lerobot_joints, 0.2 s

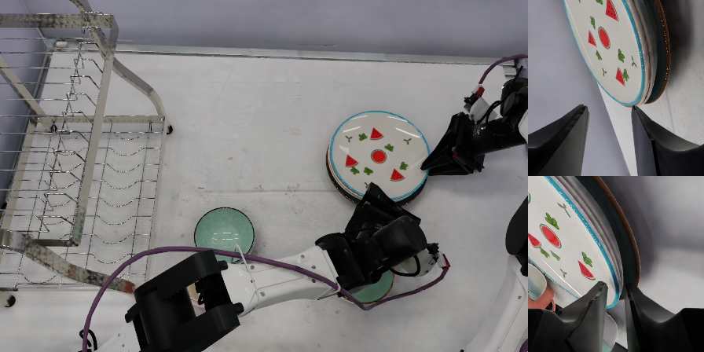R joints -14 133 109 -65 -35 6, 433 -313 62, 17 54 -82, -28 -77 -57, 18. L joints -67 129 96 -5 -32 68, 336 -174 108, 75 -40 -53, -46 26 -85, 40. Camera -9 25 908, 43 0 -90, 3 -100 1
{"right_j1.pos": -14.0, "right_j2.pos": 133.2, "right_j3.pos": 109.3, "right_j4.pos": -64.6, "right_j5.pos": -34.6, "right_j6.pos": 6.0, "right_grip.pos": 20, "left_j1.pos": -66.7, "left_j2.pos": 129.2, "left_j3.pos": 95.5, "left_j4.pos": -4.8, "left_j5.pos": -31.5, "left_j6.pos": 68.2, "left_grip.pos": 44}

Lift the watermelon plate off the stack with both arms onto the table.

{"right_j1.pos": -14.3, "right_j2.pos": 133.1, "right_j3.pos": 108.8, "right_j4.pos": -64.4, "right_j5.pos": -34.5, "right_j6.pos": 5.7, "right_grip.pos": 0, "left_j1.pos": -66.7, "left_j2.pos": 129.2, "left_j3.pos": 95.5, "left_j4.pos": -4.8, "left_j5.pos": -31.5, "left_j6.pos": 68.2, "left_grip.pos": 43}
